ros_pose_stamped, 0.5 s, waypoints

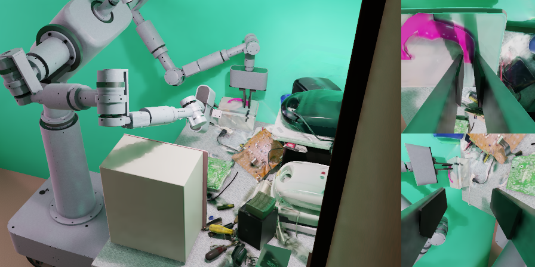R 458 41 265, 0 77 -64, 0 -64 -77, 60. L 502 385 114, 1 0 -100, 99 11 1, 13. Camera 944 -1404 1293, -28 76 -59, 94 35 0
right_pose: {position: {x: 0.4576, y: 0.0414, z: 0.2652}, orientation: {x: -0.906, y: 0.001, z: -0.001, w: 0.423}}
right_gripper: {position: 0.0602}
left_pose: {position: {x: 0.5021, y: 0.3849, z: 0.1145}, orientation: {x: 0.667, y: 0.745, z: 0.004, w: 0.002}}
left_gripper: {position: 0.0129}

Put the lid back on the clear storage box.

right_pose: {position: {x: 0.4603, y: 0.0408, z: 0.2660}, orientation: {x: -0.906, y: 0.002, z: 0.000, w: 0.423}}
left_pose: {position: {x: 0.5025, y: 0.3845, z: 0.1189}, orientation: {x: 0.667, y: 0.745, z: 0.004, w: 0.002}}
left_gripper: {position: 0.0241}
